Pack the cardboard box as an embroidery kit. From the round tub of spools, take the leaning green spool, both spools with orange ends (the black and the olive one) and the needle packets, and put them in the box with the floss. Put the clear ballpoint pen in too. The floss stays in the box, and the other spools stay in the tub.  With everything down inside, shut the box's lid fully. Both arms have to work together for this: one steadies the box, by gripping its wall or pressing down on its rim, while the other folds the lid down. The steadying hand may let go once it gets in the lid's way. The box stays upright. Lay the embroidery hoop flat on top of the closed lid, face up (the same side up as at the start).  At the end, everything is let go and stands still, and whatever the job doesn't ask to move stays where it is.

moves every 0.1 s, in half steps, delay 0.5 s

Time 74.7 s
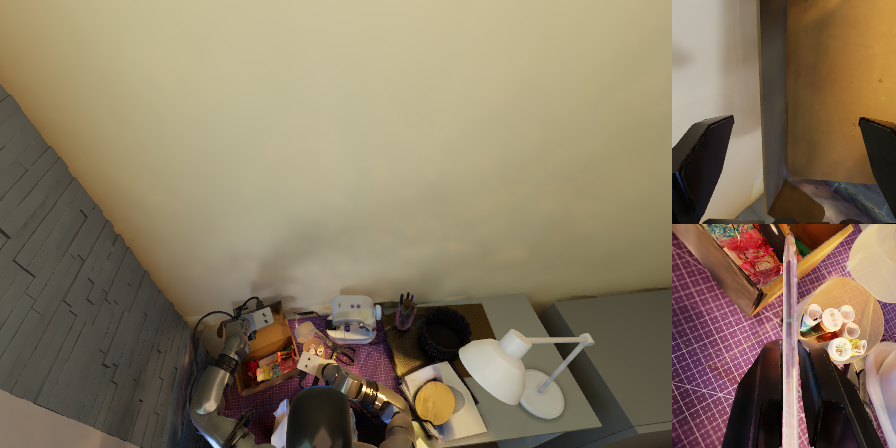C546 R473761348448573544537473589008e530736311 L424741378493578562531561427072e422702305

R470504504502494498492
R470502504502494498492
R468502506504494498492
R464500506504494498492
R466502508504494496492
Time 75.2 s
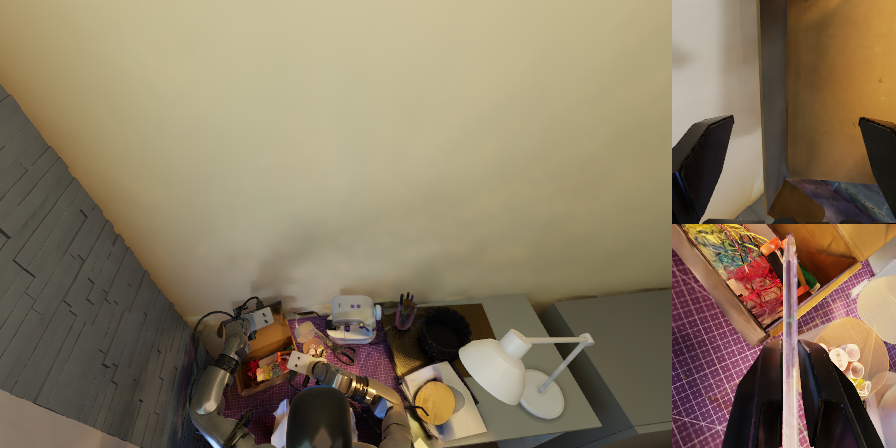C546 R464761349446572544532470590008e525733314 L424741378493578562531561427072e422702305

R466502508504494496492
R466502508506494498492
R466502506506494498492
R472502507504494498492
R470502506504494496492
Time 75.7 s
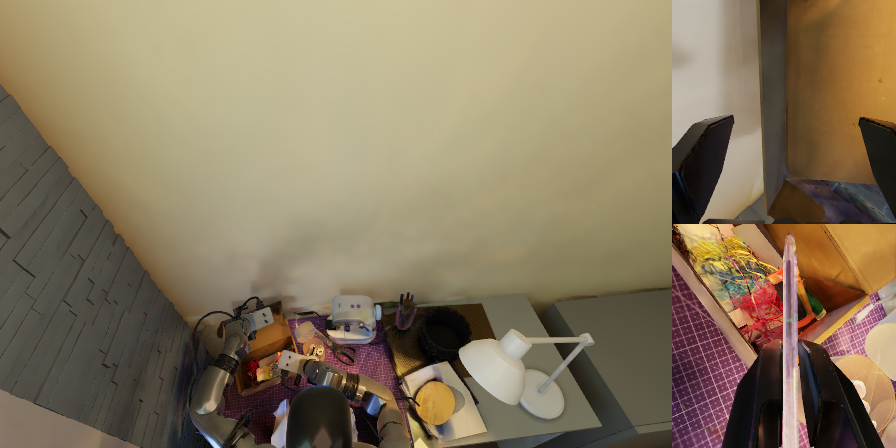C546 R458761350444572542528469591008e520730315 L424741378493578562531561427072e422702305

R470502506504494496492
R466502506506492498492
R468502508506494498492
R466502508506494496492
R466502508504494496492
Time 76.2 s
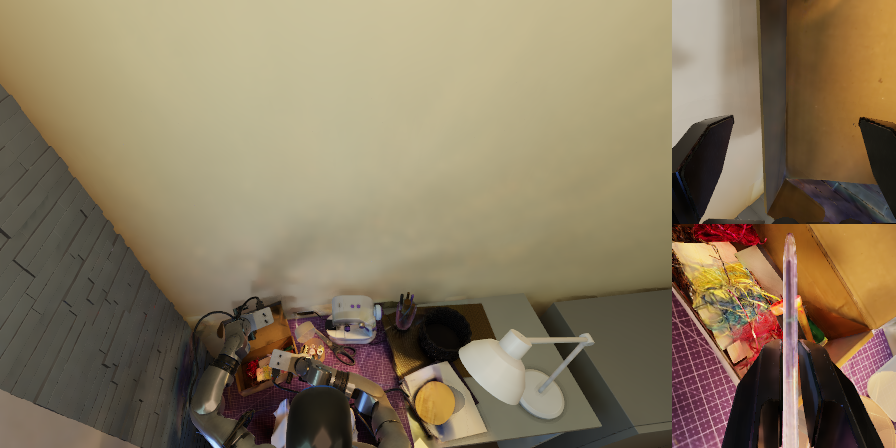C546 R451761352443571541524467591008e514728316 L424741378493578562531561427072e422702305

R478502507504494496492
R482508505504496496492
R480512503504496498492
R482522503504496498492
R492530504504496496492
